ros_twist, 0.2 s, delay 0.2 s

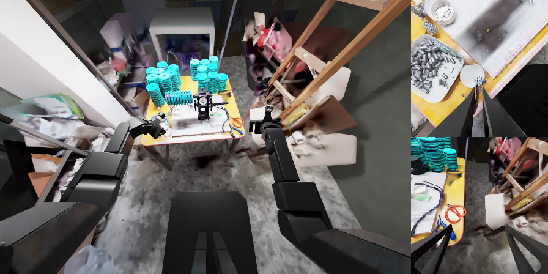R 610 -278 139, 84 -11 -53, -3 -99 15, 99. L 593 282 59, 35 -29 -89, -64 -77 1, 13. Base. Camera 219 25 648, 50 0 -87, 0 -100 0

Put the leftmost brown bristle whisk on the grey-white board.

right_twist: {linear: {x: 0.000, y: 0.000, z: 0.000}, angular: {x: 0.00, y: 0.00, z: 0.00}}
right_gripper: {position: 0.099}
left_twist: {linear: {x: 0.052, y: -0.150, z: 0.020}, angular: {x: 0.00, y: -0.04, z: -0.24}}
left_gripper: {position: 0.000}
cmd_vel: {linear: {x: 0.000, y: 0.000}, angular: {z: 0.00}}
